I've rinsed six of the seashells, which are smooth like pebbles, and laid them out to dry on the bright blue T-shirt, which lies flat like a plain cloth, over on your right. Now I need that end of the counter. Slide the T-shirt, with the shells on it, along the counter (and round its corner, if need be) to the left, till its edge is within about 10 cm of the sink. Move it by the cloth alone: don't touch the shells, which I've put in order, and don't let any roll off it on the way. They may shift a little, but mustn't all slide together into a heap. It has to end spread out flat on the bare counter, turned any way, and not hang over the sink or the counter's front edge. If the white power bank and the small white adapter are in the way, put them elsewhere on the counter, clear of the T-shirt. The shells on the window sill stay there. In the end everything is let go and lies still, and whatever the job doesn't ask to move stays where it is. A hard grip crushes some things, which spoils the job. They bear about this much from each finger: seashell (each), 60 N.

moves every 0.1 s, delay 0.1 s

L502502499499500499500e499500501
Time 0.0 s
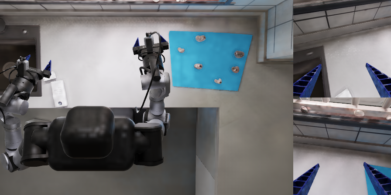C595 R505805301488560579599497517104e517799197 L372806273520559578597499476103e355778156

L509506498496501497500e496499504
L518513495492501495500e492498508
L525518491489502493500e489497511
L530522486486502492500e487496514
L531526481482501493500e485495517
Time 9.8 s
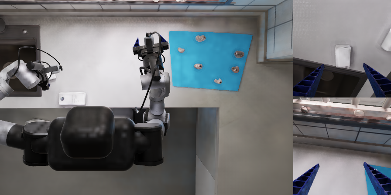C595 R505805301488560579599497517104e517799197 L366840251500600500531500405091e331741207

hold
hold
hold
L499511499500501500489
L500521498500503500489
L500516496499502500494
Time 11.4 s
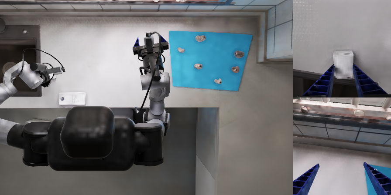C595 R505805301488560579599497517104e517799197 L366850251500600500526500403041e332747207

L500501499500500500484
L500491499
L500481499
L500485502
L501495503
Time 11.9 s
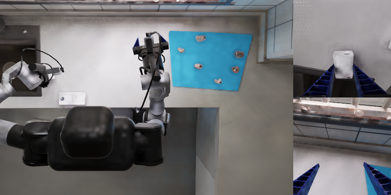C595 R505805301488560579599497517104e517799197 L366847250500600500526500404041e331745207

hold
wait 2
L500499491500502500490
L501499481500504500490
L502500471499506500490
L503500467499507500490
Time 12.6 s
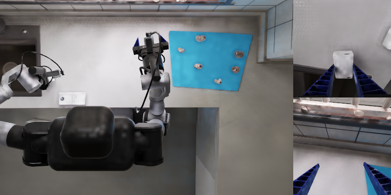C595 R505805301488560579599497517104e517799197 L366846246500600500522500403041e330742204

L503500466500506500490
L503500467500506500490
L503501466499506500490
L503501466499506500490
L503501465499507499490
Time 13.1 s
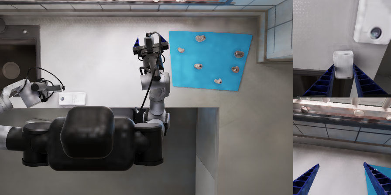C595 R505805301488560579599497517104e517799197 L366846231499600501512501401041e328735199

L503501466499507499490
L502508476499504500490
L502514486499503500490
L500512493
L498507495
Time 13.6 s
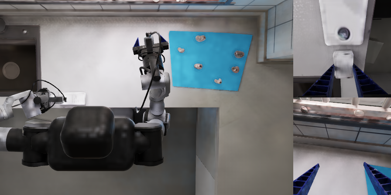C595 R505805301488560579599497517104e517799197 L367849218500600500502500400041e328734195

L499503498500500500522
L500502499500500500522
L499501499500500500515
hold
hold
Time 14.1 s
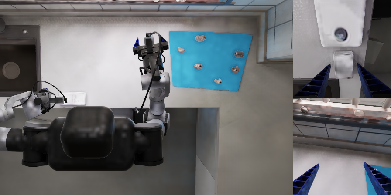C595 R505805301488560579599497517104e517799197 L367851217500600500501500400062e328734194

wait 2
L499491500
L500481500
L503475504
L503473505
L502475513501501500486
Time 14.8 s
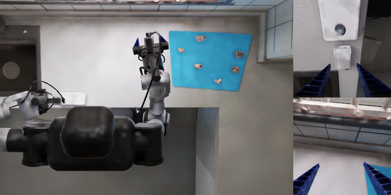C595 R505805301488560579599497517104e517799197 L366844217499600499502499400062e328728195

L501479520500501500486
L500483523501501500480
L498486523502500500487
L499492513501500500494
L499497507
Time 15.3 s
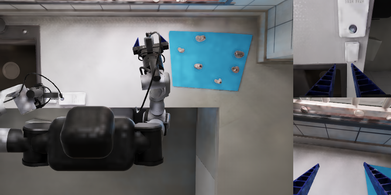C595 R505805301488560579599497517104e517799197 L367834225500600500502500400036e329720197

hold
hold
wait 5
R499501500e503499501
R498505499498498500500e511498502
R498511497495495499500e523495504
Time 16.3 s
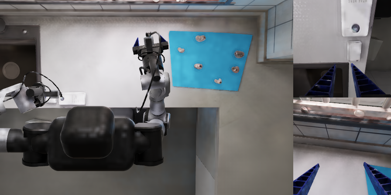C595 R505805301488560579598498517104e519798197 L367834226500600500502500400036e329720197

R499516494492494499500e534491507
R502520491490493499500e541486508
R509525486487494497500e546481509
R518527482484496496500e549475510
R525526478482498496500e550468510
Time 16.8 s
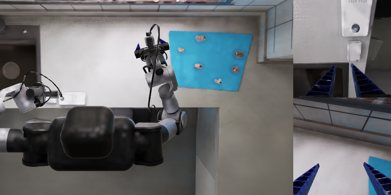C595 R506815295481574564596501528104e538791200 L367834226500600500502500400036e329720197

R535524475481501495500e548463509
R542520472481503494500e544460507
R546514472482506494500e538458506
R547507473483508494500e532457506
R544501476485509494500e526460505
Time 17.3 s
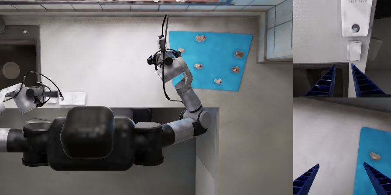C595 R522825282487591539597504524104e559774203 L367834226500600500502500400036e329720197

R538497480488509494500e519466504
R528496485492507496500e513474502
R517497491495505497500e507484501
R507500497498502499500e503494501
hold
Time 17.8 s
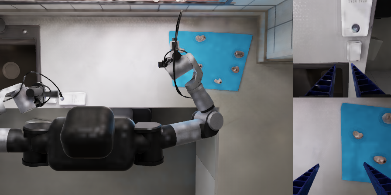C595 R539824272498598521599500510104e568758204 L367834226500600500502500400036e329720197

hold
hold
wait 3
R500512500500501500460
R500523501500501500460
R499533499499500500460
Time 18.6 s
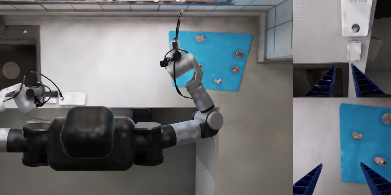C595 R539827272498598521600500509080e568759204 L367834226500600500502500400036e329720197

R499534501499500500467
R498522499499500500479
R499518500500500500492
R499520502
R499521499
